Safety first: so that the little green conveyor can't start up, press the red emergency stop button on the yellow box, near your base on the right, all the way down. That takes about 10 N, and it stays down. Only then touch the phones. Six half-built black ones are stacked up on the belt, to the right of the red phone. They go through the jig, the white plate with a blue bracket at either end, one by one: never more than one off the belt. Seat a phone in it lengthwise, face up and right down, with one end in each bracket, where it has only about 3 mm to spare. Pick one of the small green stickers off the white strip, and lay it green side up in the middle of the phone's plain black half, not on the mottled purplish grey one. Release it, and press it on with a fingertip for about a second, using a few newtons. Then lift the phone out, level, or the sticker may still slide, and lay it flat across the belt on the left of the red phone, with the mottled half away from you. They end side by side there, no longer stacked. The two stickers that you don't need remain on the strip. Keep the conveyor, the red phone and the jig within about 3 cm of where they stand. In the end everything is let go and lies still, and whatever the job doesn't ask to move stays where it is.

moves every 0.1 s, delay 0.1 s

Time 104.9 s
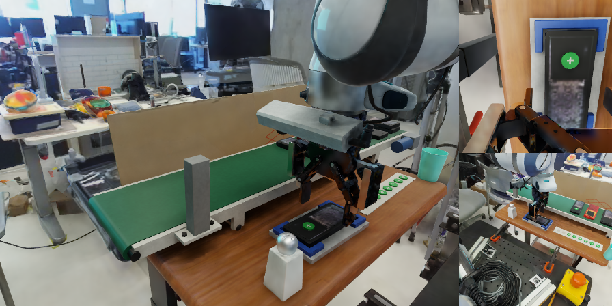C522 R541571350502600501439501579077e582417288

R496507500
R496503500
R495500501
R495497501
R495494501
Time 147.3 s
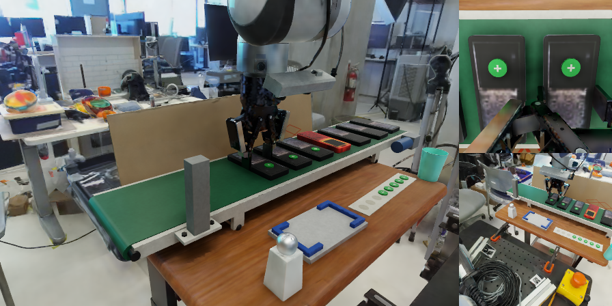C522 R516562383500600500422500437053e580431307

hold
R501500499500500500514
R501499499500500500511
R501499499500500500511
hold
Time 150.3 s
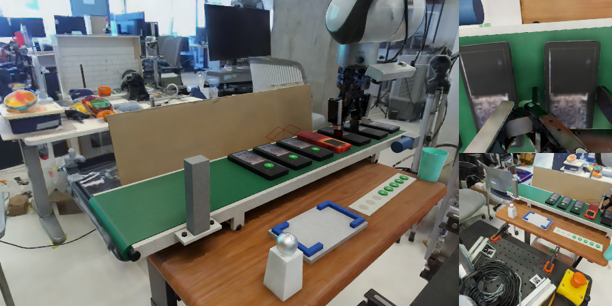C522 R577562429502600500419502442064e601441327

R494499504500497503500
R494499503500497502500
R494499503500497502500
R496500503
R498500502
hold
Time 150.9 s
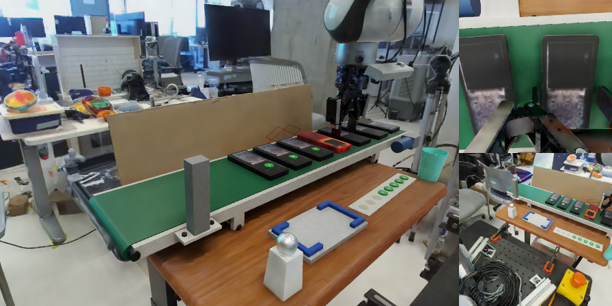C522 R575562429500600500420500440064e601441327

hold
hold
hold
hold
hold
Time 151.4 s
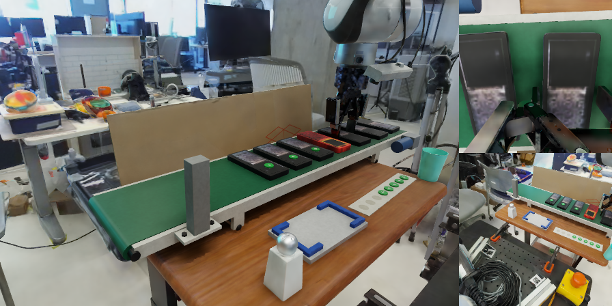C522 R575562430500600500420500439064e600441327

hold
hold
R500500499500501500472
R500500499500501500472
R500500499500501500475
R500500499500501500483
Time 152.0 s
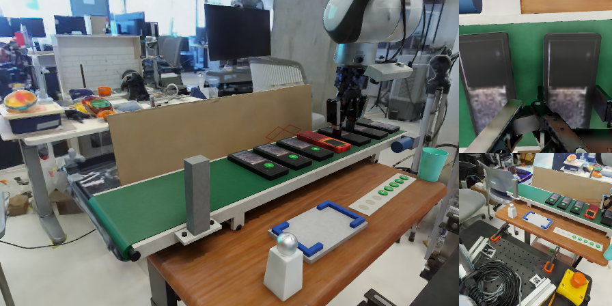C522 R575562430500600500420500440053e600441327

R500500499500501500483
R500500499500501500483
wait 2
R500486499
R500471499
R492459491500513500490
R485451483499525500490
R469461466499530500490
R458475450499530500490
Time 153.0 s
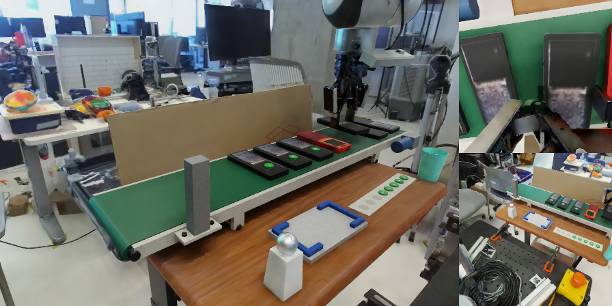C522 R571552429500600501411500455053e598437323

R452489439499529500490
R451496434499528500490
R453497436500528500490
R455496438501528500490
R457494439501528500490
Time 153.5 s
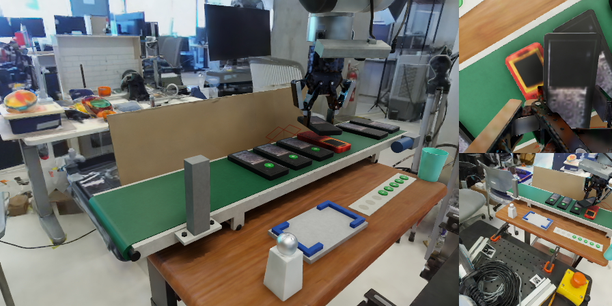C522 R549551409500600499401500489053e590429313

R457494440501527500490
R459494438501528500490
R462494436501529500490
R475494430502530501490
R487494425502532501490
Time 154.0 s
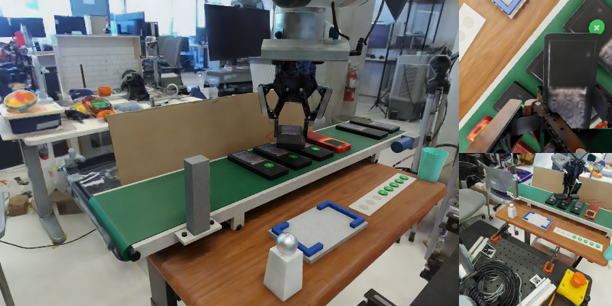C522 R530550388501600499403502525053e584423301

R507494422501531501490
R522493420501530501490
R534498421501530501490
R539503421501531502490
R535524436501531502490
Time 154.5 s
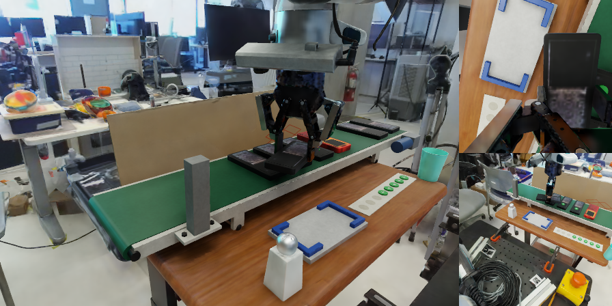C522 R532552363502600500421502561053e585415290

R528542450501531502490
R519544468501521501490
R511540483501512500490
R504529492501505500490
R499521495
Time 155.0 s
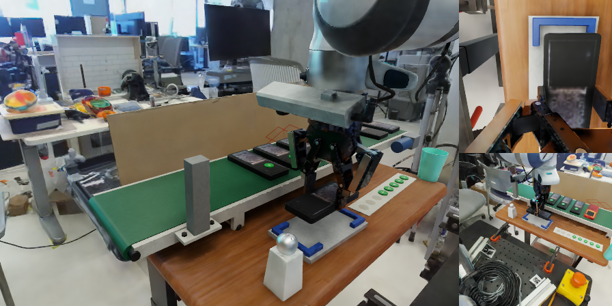C522 R540565351502600500439501579053e585414287

R497514496
R496510497
R496506498
R496504498
R496502499
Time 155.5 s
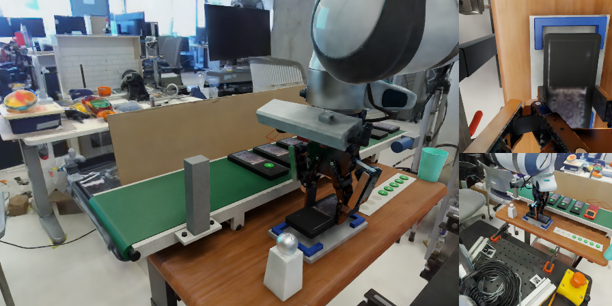C522 R541569350502600500439501580053e582416288

R496502499
R496502499
R496502498
R497502499
R499501499
hold
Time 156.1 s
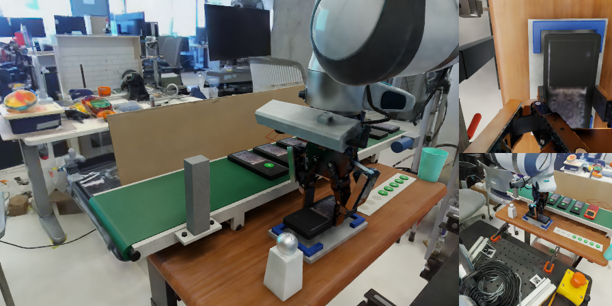C522 R540569350501600500439500580053e583417289

hold
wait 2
R500503500
R500506500
R500508500
R500507500
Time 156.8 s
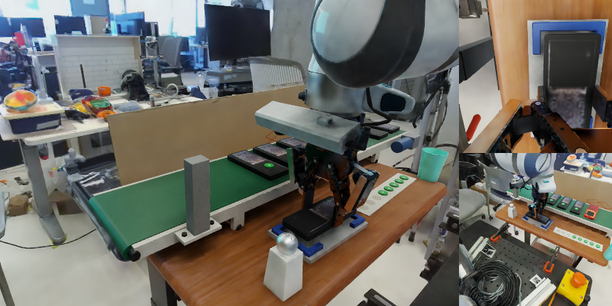C522 R540570350501600501439500579053e582417289

R500504501
R499502501
hold
R498500501
R498500501
hold
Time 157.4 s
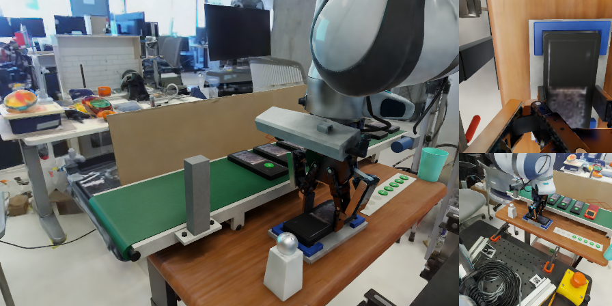C522 R540571350501600501439500580053e582418290

hold
hold
hold
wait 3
R501500500
hold
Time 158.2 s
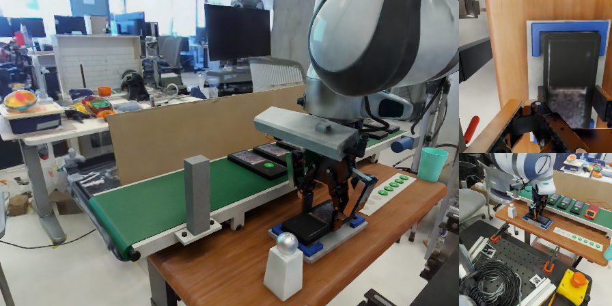C522 R539572350501600501439500579053e581418290

R501501500
R501502500
R501504500
R500504500
R500505500
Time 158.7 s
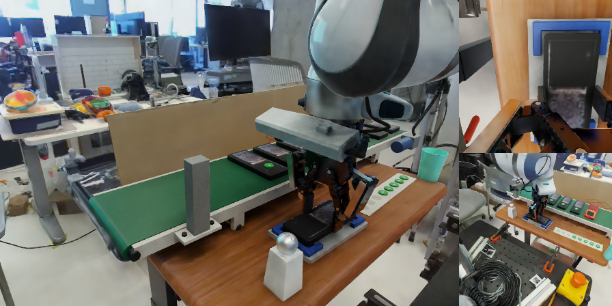C522 R540572350501600500439501579053e581418290

R499503501
R499502501
hold
hold
hold
R499500501500499501518
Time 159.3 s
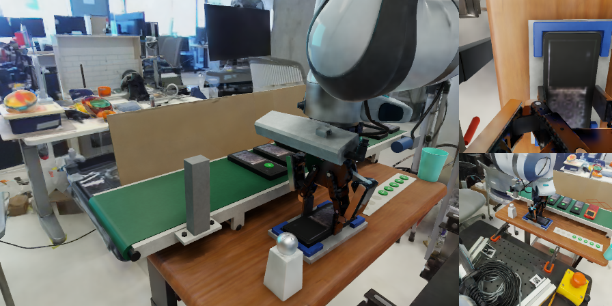C522 R540573350501600500439501579053e581419291

R500500501500499501518
R500500501500500500518
R501499500500500500509
hold
hold
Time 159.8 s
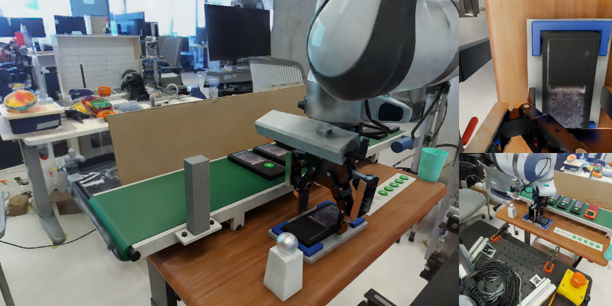C522 R539573350501600500439500579070e582418291

R501486498
R502472498
R516466509
R533462518500498499500
R551471528499498499464
R564480532498497498464
R570489534498497498467
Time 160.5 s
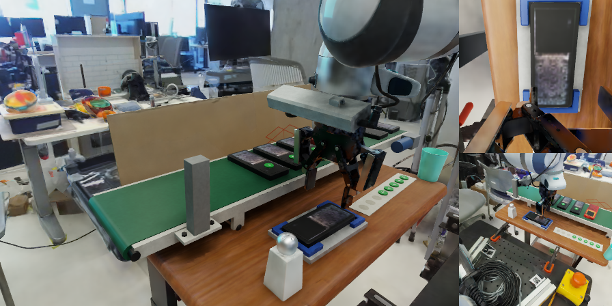C522 R548564361499600502438498578057e587415291

R570493535498497498477
R567495534498496498488
R564495534498496499500
R556506532497497498500
R548518530497497498500
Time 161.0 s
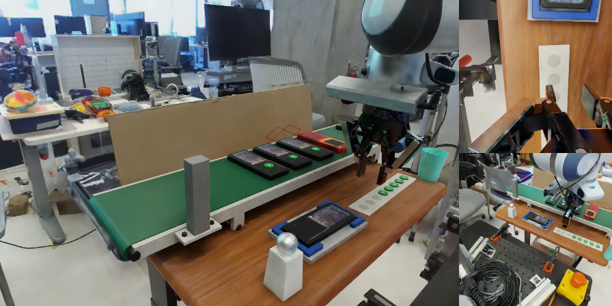C522 R573564376500600502436498577035e594415298

R530526519497498498500
R513530509497498498500
R500527503497499499500
R495522501
R495516502
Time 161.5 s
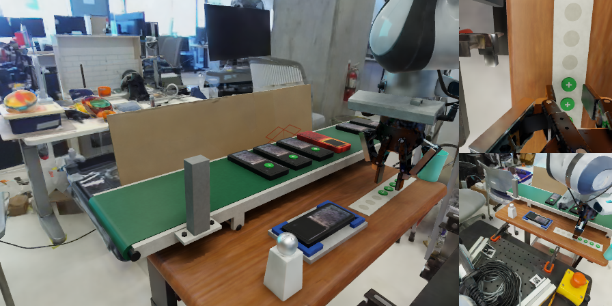C522 R581572380502600499434502575035e595420305

R498511503
R500506503
R500503503
R500501503
R500500502
